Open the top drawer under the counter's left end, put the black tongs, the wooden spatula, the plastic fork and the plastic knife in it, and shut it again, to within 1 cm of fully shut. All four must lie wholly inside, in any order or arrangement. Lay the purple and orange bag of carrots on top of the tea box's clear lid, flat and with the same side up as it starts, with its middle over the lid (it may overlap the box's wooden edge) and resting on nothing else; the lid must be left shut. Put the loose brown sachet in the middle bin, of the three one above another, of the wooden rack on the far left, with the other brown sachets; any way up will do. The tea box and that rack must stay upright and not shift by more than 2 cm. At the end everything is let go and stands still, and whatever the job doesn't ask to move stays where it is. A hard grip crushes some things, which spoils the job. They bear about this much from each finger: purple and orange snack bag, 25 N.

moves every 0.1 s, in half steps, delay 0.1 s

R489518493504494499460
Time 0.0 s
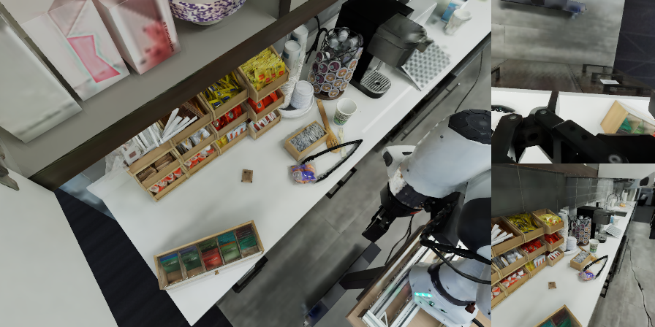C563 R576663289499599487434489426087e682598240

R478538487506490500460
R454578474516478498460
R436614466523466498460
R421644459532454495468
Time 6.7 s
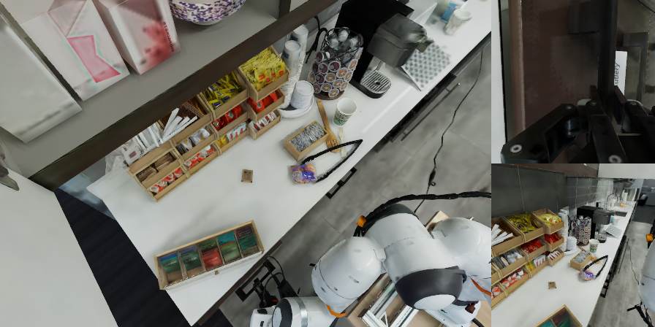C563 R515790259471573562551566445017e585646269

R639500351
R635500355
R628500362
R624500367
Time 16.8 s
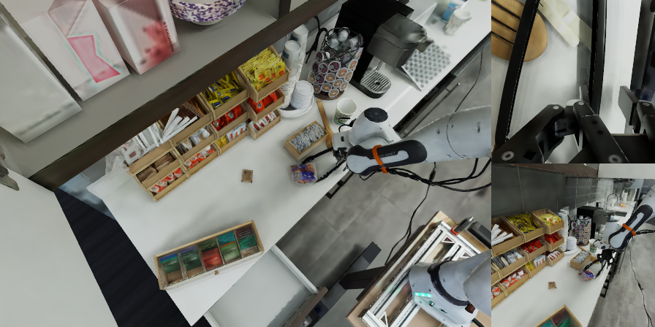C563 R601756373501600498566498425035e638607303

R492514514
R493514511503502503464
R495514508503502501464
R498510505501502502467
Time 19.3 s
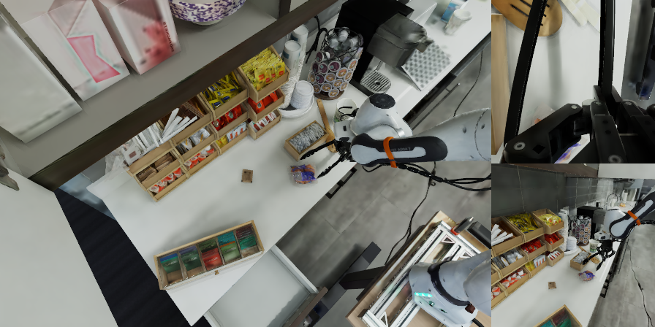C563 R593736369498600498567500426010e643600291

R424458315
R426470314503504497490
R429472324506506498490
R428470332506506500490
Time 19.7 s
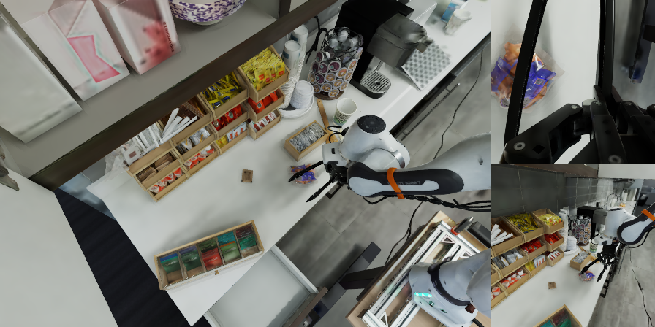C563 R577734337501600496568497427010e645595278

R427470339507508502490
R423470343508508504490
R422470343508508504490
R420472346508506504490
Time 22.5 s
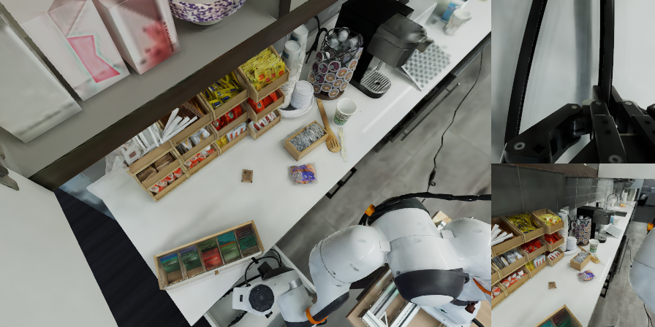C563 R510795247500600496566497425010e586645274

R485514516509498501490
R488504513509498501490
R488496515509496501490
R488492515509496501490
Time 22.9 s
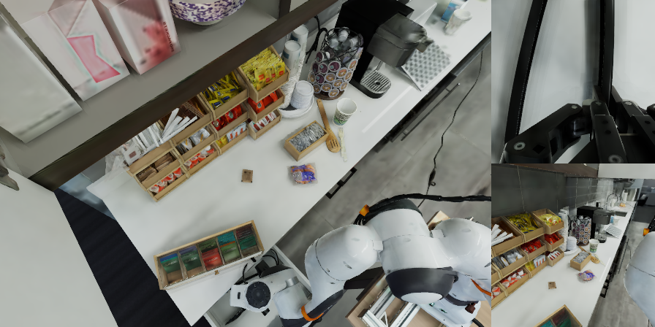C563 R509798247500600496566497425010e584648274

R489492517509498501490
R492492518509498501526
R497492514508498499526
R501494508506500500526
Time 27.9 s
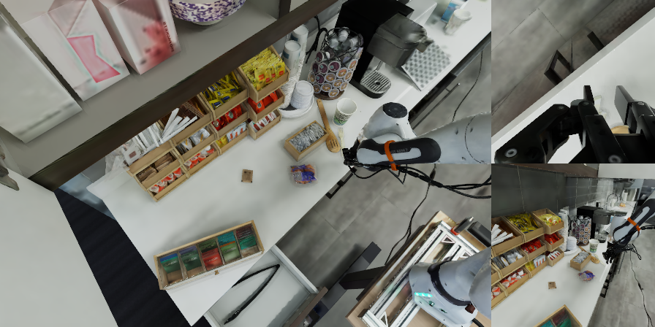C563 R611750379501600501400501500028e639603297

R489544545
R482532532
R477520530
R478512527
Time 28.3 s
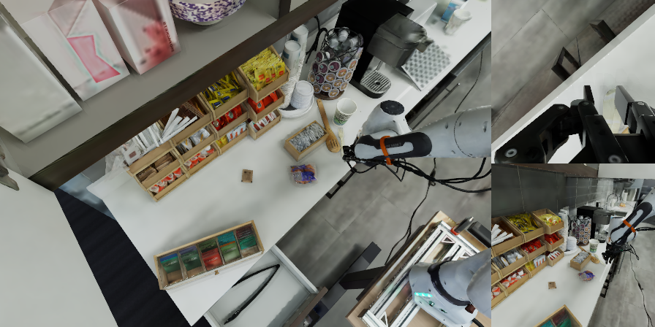C563 R612753380502600500400502501028e638606301

R480510527
R482510526
R485510523
R491510516
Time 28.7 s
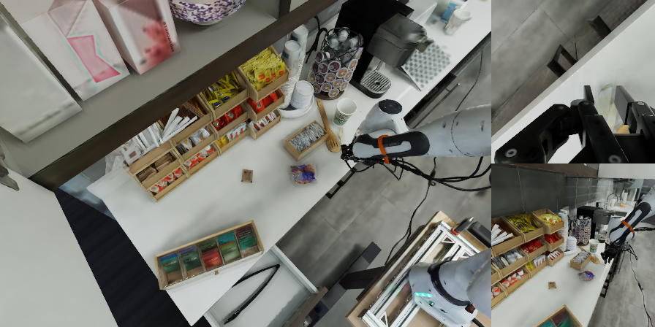C563 R610753382501600501400501501028e637607302

R495508508
R499504503
hold
R501496497
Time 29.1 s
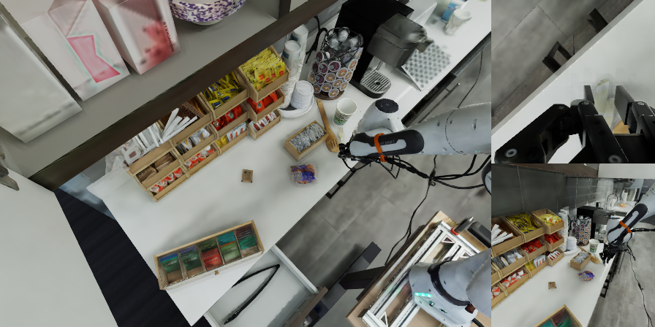C563 R609755384501600500400501501028e636608304

R503494497
R503496497
R503496497
R501496497
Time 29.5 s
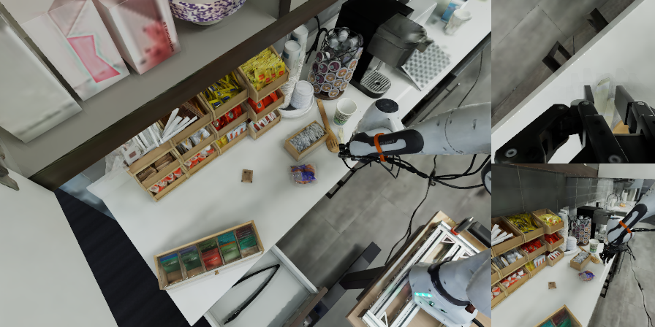C563 R609755384501600500400501500028e636608304

R501496496
R501496496
R501496496
R496504495
R494512494
R494518496
R496524495
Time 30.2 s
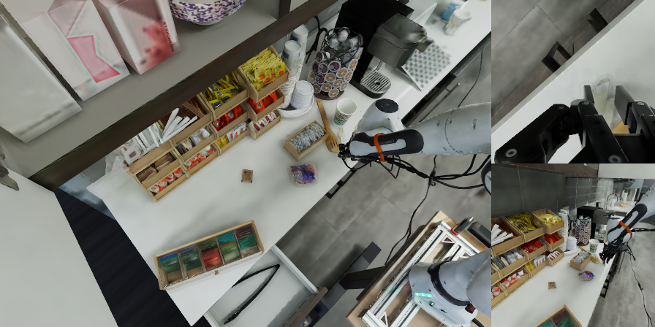C563 R609755383500600500400500500028e636608304

R497528499
R501530502
R499528504
R500526506
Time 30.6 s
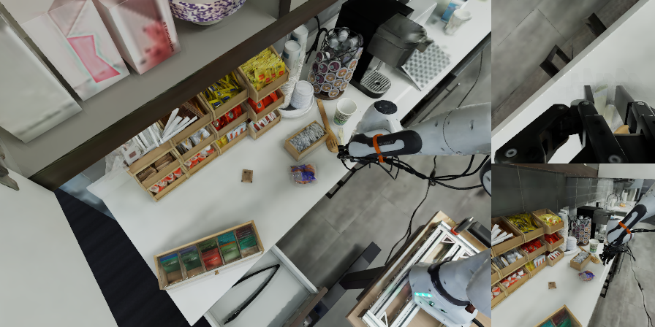C563 R609757382500600499400500500028e636609305

R498522507
R499522509
R499520509
R499522509
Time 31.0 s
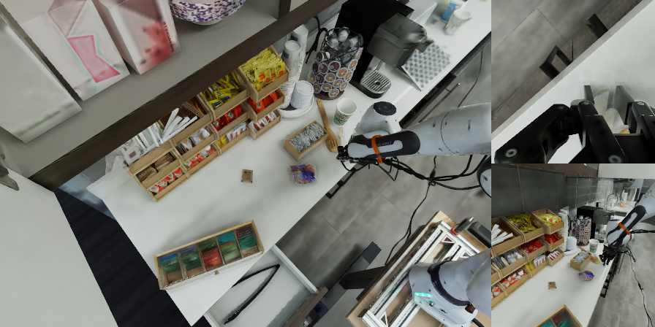C563 R609758382500600499400500500028e635610305

R499520509
R499518509
R499516509
R499516509
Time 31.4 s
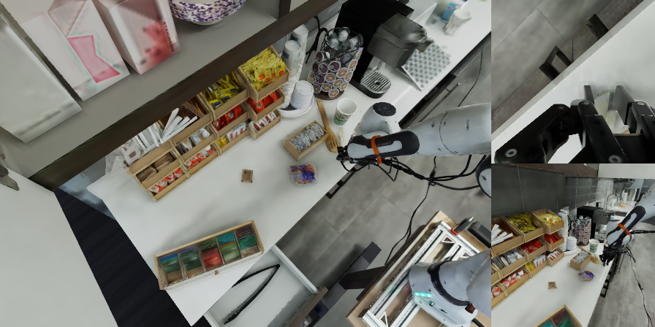C563 R609759382500600499400500500028e635610306

R498514507
R500512506
R499506504
R499506504
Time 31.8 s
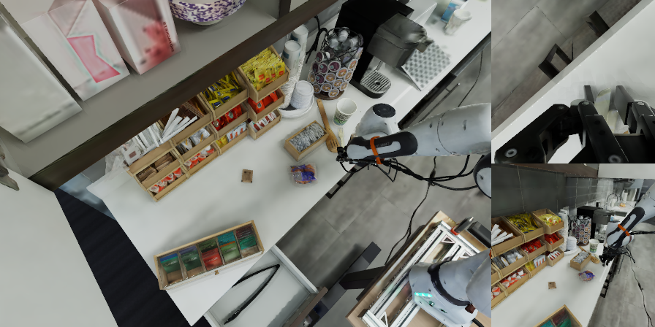C563 R609760383500600500400500500028e635610306

R499506503
R499506503
R499506503
R501506502
R501506502
R500506500
R500506500
R500506500
R500504500
R500502500
R500502500500500500471
R500504500500500500471
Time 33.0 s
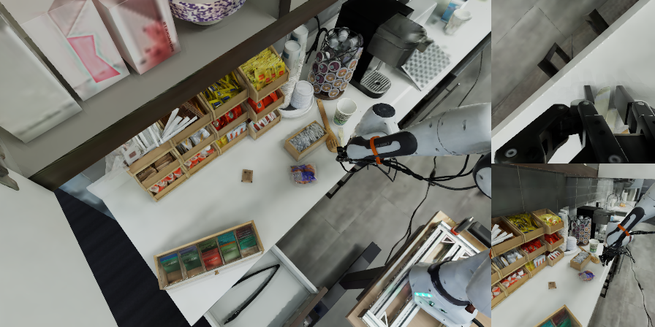C563 R609760383500600501400500500020e635611306

R500502500500500500474
R499498496500500500484
R499498496500500500485
R499498496500500500485
R499498496500500500485
R499498496
R499498496
R499498496
R499498496
R499498496
R499498496
R499498496
R499498496
R512496485
R523494475
R537482461500496500490
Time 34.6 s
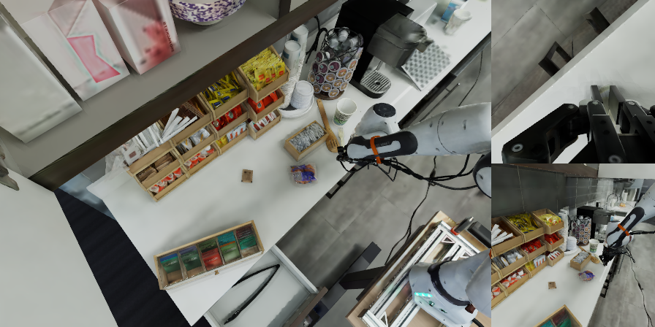C563 R609760383500600502400500500014e636610306

R549470448497494499490
R523436423497476499490
R491402410497462499490
R439390390500444500490
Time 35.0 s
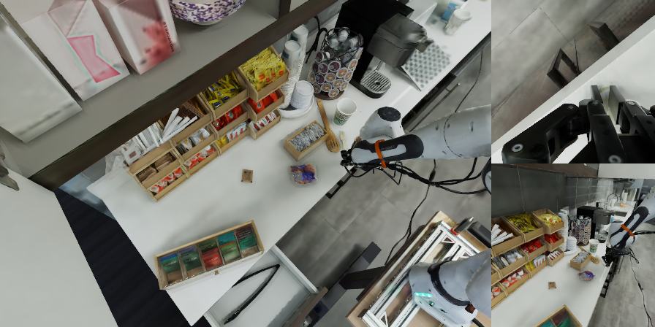C563 R611757377501600501400501492014e637606301

R400390371500432500490
R377402355498422501490
R374416352497418499490
R380426358499412496490
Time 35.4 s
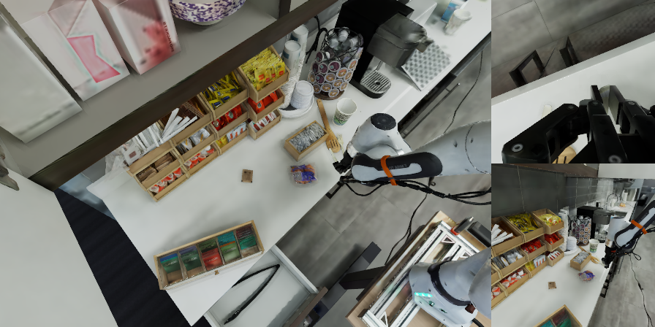C563 R588744356498600501412499452014e640599288

R386430367501410496490
R388432375501408496490
R388432379501408496490
R388432385501406496490
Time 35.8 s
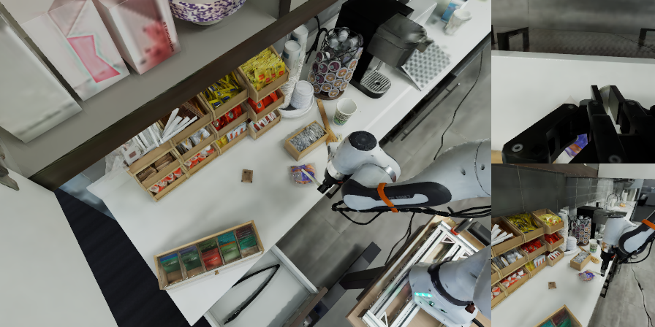C563 R569738337497600500439499421014e640597280

R384430391502406495490
R379430395502406495490
R377432396502406495490
R381436390502406495490
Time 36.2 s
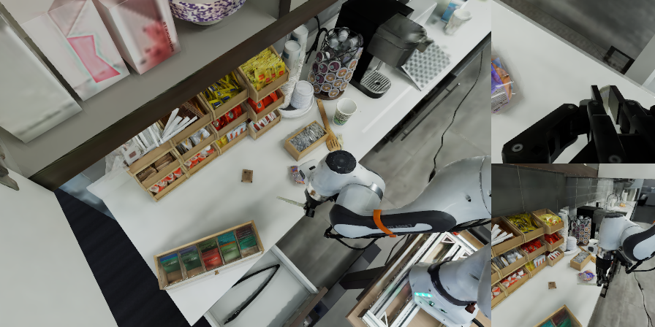C563 R549731317497600499482499402014e638597275

R384446385504408494490
R407462368504410494490
R429476353504414492490
R474504346504418492490
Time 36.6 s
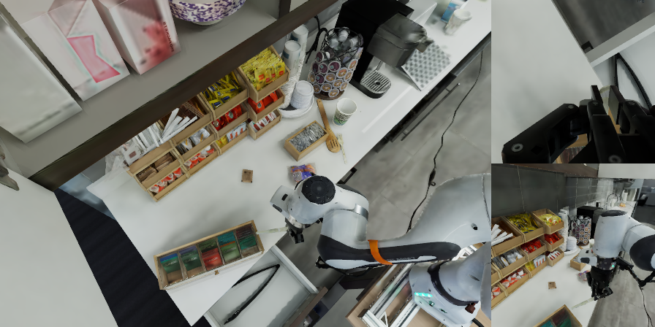C563 R533725294496600499528500404014e635597272

R511522345504422494490
R534566366504432494490
R546602387506442498490
R541640425506464500490
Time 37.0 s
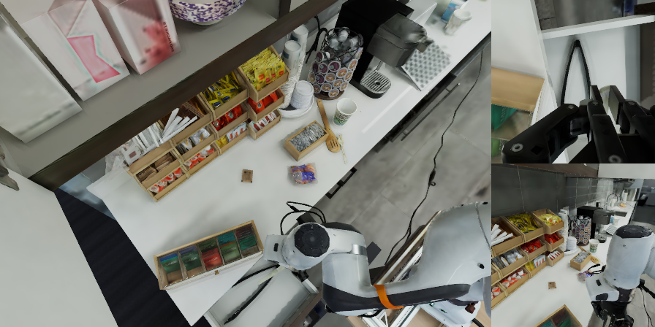C563 R535732268499600498561499421014e630599269

R532664452504480501490
R520666478502492499490
R509662495
R499654504
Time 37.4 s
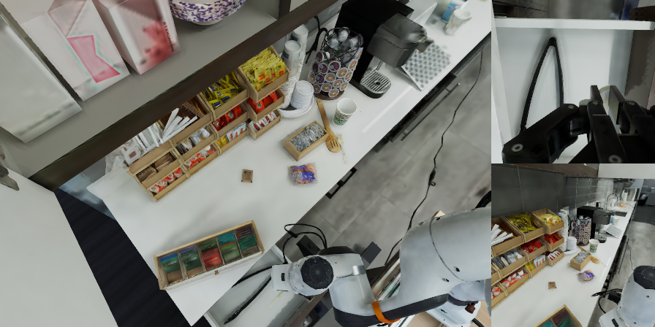C563 R541756260500600498569499427014e618605271

R495648508
R488644509504504501490
R486644507504504501490
R484636508507502502490
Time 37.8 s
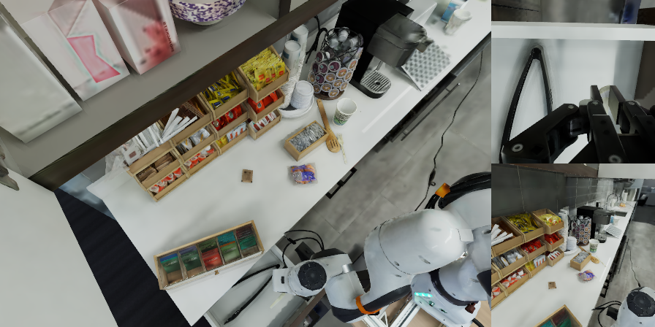C563 R543777259500600497568498427014e604617273

R484628510507502502490
R483602512507502502490
R481576513505502502490
R479544518505502502490
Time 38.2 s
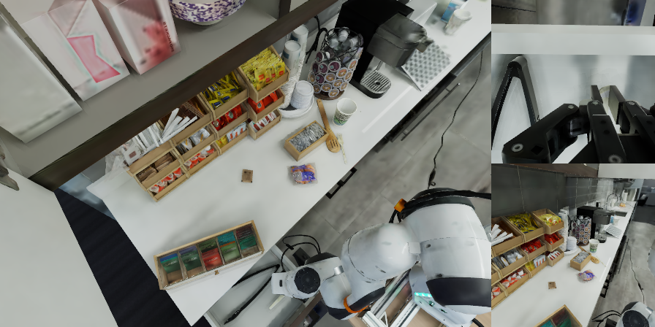C563 R544796257501600497568497427014e593630271

R478518521505502502490
R480502522507502502490
R482494521507502502490
R486492520507500502490
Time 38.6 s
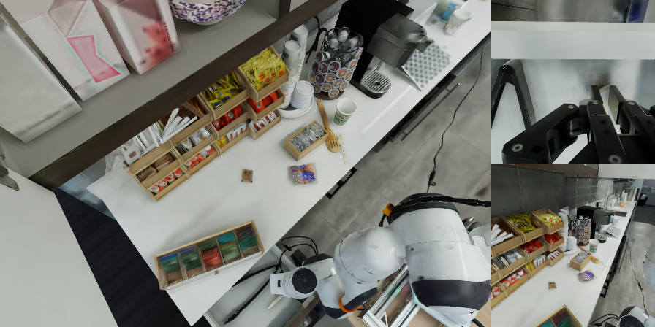C563 R543798257500600497568498427014e591633271

R490494521507500502490
R494494517504500501514
R496492512504502499513
R498494507502500499513
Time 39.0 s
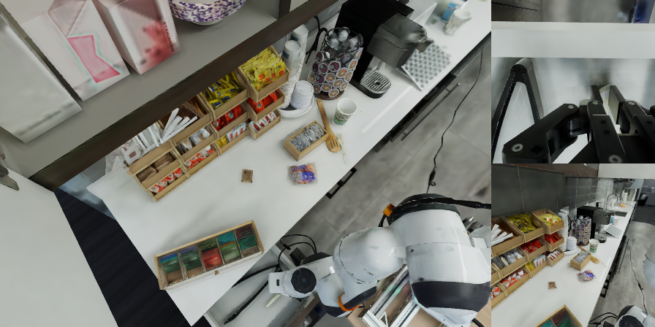C563 R541797259499600499568500426022e591633271

R501494504502500499506
R505494502
R504494501
R504494501
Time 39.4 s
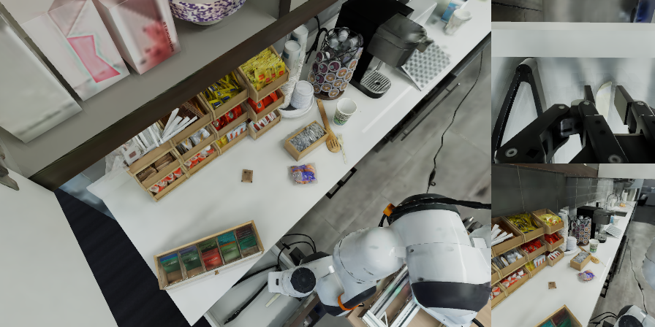C563 R541797259499600499568500426027e591633270

R504494501
R505494502
R505494502
R505496502
R504496501
R506498500
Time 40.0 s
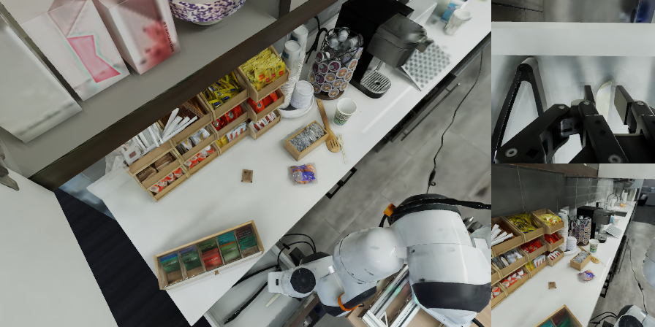C563 R541797260499600500568501426027e591633270

R504498499
hold
hold
hold
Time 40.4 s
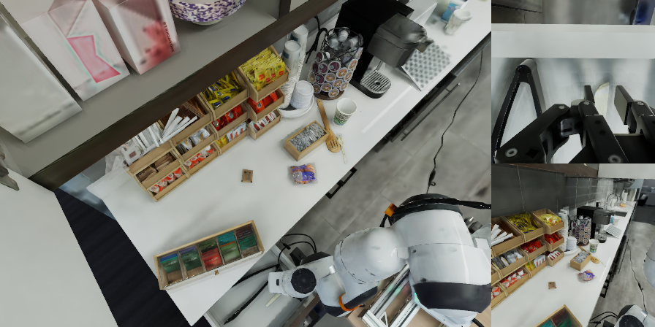C563 R541797260499600500568500426027e591632270

hold
R499478503500506500500
R496456506500512500500
R491408510500528500500
R488364513497540499500
R500334534497554499500
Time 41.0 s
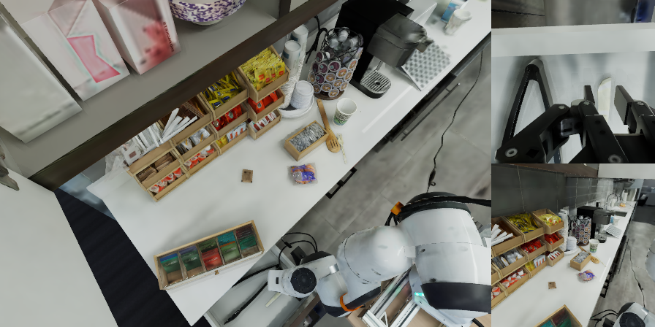C563 R539789261499600501560501420027e596625271

R514316557497560499500
R548346597498568501500
R576380628496572501500
R598426647496576501500
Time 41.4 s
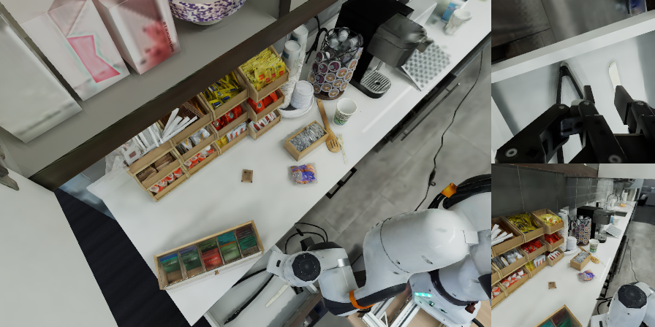C563 R543764276500600502527502404027e612610274

R608458656496578501500
R607474659496580501500
R600478657497582503500
R591476656499584504500
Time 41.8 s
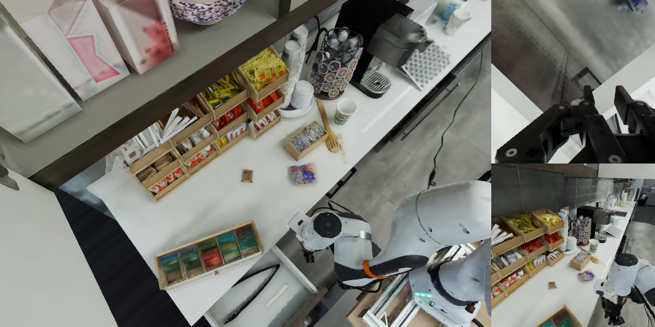C563 R558760298502600501491501400027e623603278

R587474658500584506500
R584474659500584506500
R584474659500584506500
R584474661500584506500
